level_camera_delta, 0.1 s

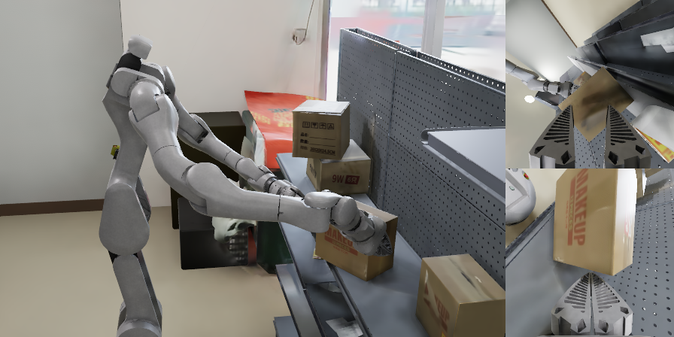R 380 772 1436, 55 64 53, 46 -77 44, 0. L 219 772 1660, 57 7 -82, 52 74 43, 81. Base. Camera 875, 0 34 94, 100 0 0

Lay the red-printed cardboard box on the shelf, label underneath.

R496500508499499500500 L504501494500500500499 B500500500
